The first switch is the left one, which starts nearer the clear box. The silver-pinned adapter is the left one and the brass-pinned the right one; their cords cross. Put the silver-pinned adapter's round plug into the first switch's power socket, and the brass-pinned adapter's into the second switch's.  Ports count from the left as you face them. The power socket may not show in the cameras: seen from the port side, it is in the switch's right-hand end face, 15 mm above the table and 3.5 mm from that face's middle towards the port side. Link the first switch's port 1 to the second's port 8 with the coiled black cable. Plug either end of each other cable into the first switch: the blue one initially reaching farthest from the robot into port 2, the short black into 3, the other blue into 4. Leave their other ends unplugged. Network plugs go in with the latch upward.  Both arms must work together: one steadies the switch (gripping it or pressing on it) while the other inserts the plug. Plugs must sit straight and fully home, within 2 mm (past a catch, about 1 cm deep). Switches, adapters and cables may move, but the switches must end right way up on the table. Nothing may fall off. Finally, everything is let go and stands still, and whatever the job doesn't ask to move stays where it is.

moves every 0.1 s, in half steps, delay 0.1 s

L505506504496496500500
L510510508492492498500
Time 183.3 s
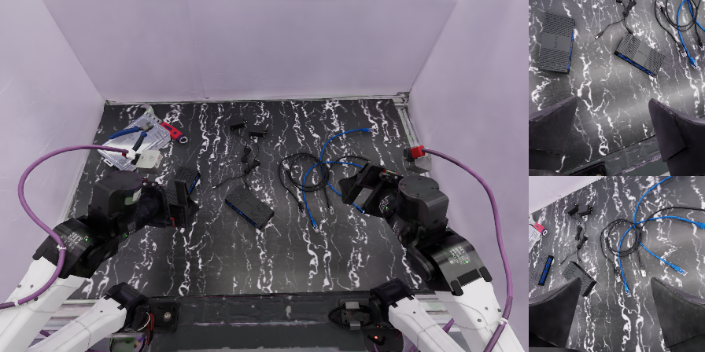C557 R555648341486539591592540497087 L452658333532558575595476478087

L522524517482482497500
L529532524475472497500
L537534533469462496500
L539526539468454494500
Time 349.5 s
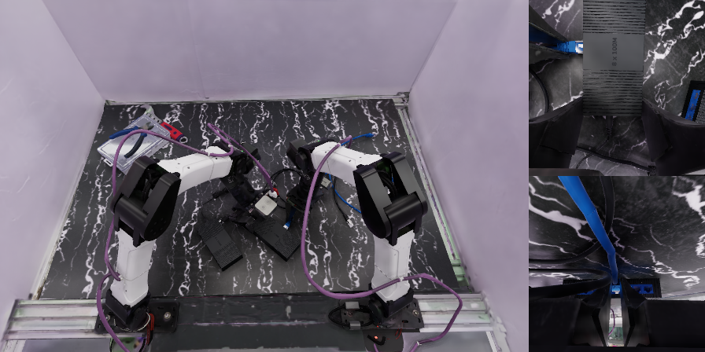C557 R520708344485596478577497436010 L499705340556567452437498423065

R473476446477502512491 L483552537515496517490
R483484468486502508491 L474554519508498521490
R485486472488502507491 L472554515507498522490
R492492486496502505491 L475546513504498518490
R497496499501504502491 L479540511505498516490
R501498509504504500491 L480536510505500516490
R505502516508504497491 L481532507504500514490
R507504522510504496491 L481530507504500514490
R506502520508504497491 L485526510505500511490
R504502518508504497491 L487522510504500510490
R505502516506504499491 L490516511504498507490
R504502514506504499491 L495510510503498505490
R503502512506504499491 L496506509504498502490
R503502512506504499491 L496506509
R503502512506504499491 L496506509
R503502512506504499491 L496506509
R503502512506504499491 L496506509
R503502512506504499491 L496506509
R503502512506504499491 L496506509
R503502512504504500491 L496506509
R503500512504502500491 L496506509
R502500511506502499491 L496506509
R499500510 L496506509
R501500509 L496506509
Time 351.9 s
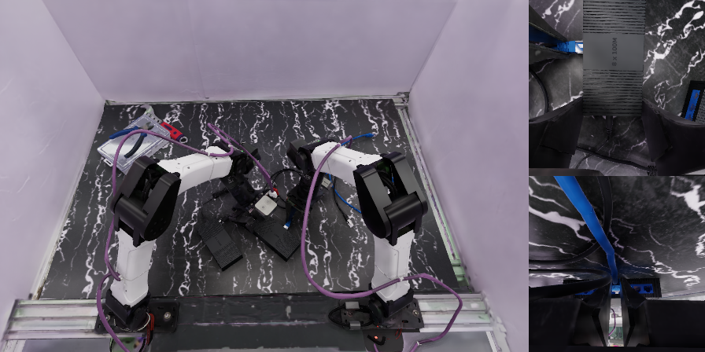C557 R521708344485596478576497436010 L499705340556567452437498423065

R502500511 L496506509
R501500509 L495506508
R500500507 L495506508
R500500507 L495506508
R501500509 L495506508
R500500507 L495506508
R500500507 L495506508
R500500507 L495506508
R500500507 L495506508
R500500507 L495506508
R500500507 L495506508
R500500507 L495506508
R499500506 L495506508
R499500506 L495506508
R499500506 L495506508
R501500502501500502514 L495506508
R502500496500500500511 L495506508
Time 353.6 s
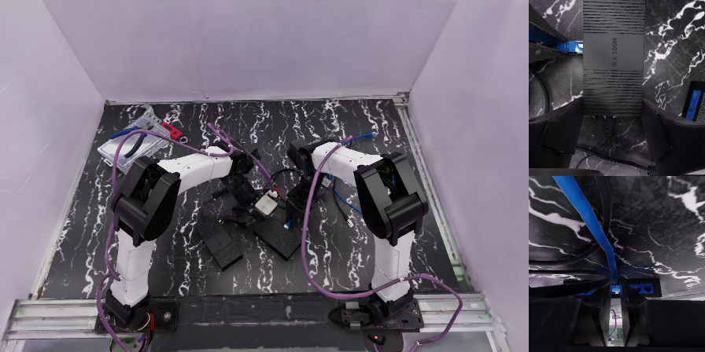C557 R521708344485597479576497435010 L499705340556567452437498422065

R506500494500500500509 L495506508
R509496480493498500500 L495506508
R514486484491498501500 L494506506
R514476489489498502500 L494506506
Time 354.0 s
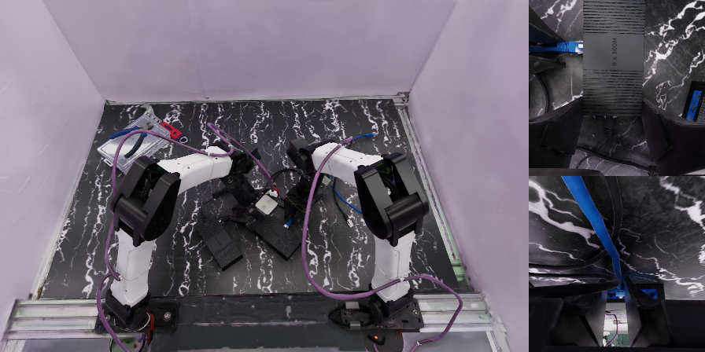C557 R521709346486597483576500435020 L499705340557567453437498422065

R519458493491494501500 L494506506
R521438496491492501500 L494506506
R529430494493480500500 L494506506
R540430482490468499500 L493506504
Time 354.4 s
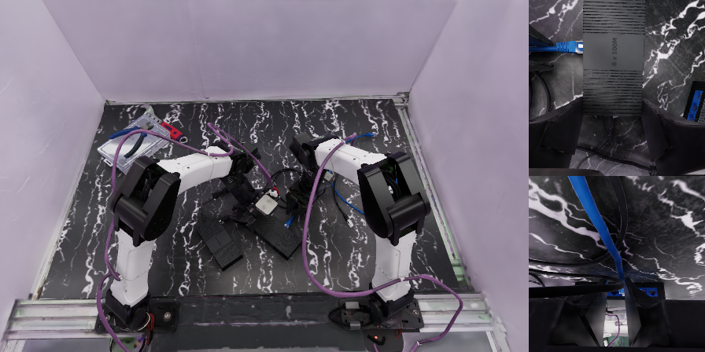C557 R522706350486598486576502434020 L499705341557568453437499422065

R552442474493454500500 L494506501
R564456462491444496500 L494506501
R571466455490438495500 L494504501
R571468455491436494500 L494504501
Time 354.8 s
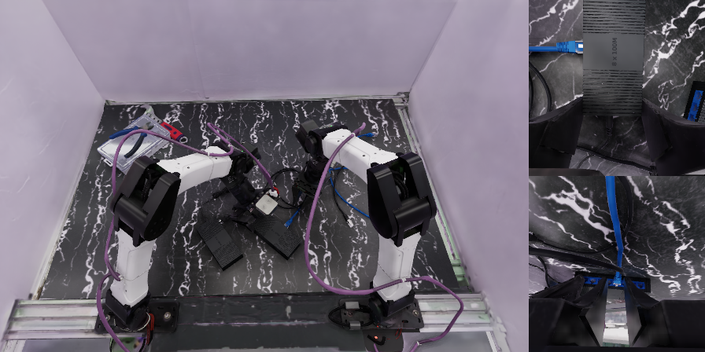C557 R527700354487599490585505447020 L499705341557568453437499422065

R572470460494434494500 L494504501
R571472463494432494500 L494504501
R572480460494432494500 L494504501
R572490457491432494500 L496504500
